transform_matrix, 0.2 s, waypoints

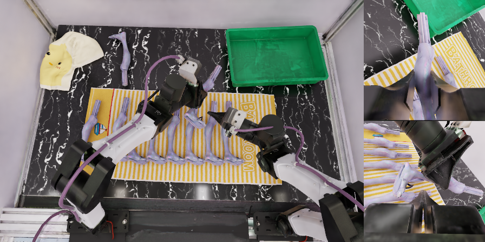R 332 -55 156, 47 87 -10, 85 -43 31, 0. L 421 -27 125, 65 -62 -43, -52 -78 35, 26. Camera 63 40 911, 31 0 -95, 1 -100 1
right matrix: -0.228 0.850 0.475 0.332 0.235 -0.425 0.874 -0.055 0.945 0.311 -0.103 0.156; gripper: 0.000
left matrix: 0.553 -0.518 0.652 0.421 0.001 -0.782 -0.623 -0.027 0.833 0.345 -0.432 0.125; gripper: 0.026

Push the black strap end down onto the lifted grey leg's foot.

right matrix: -0.216 0.858 0.467 0.329 0.241 -0.416 0.877 -0.052 0.946 0.302 -0.116 0.148
left matrix: 0.548 -0.520 0.655 0.421 0.001 -0.783 -0.622 -0.027 0.836 0.341 -0.429 0.128; gripper: 0.000
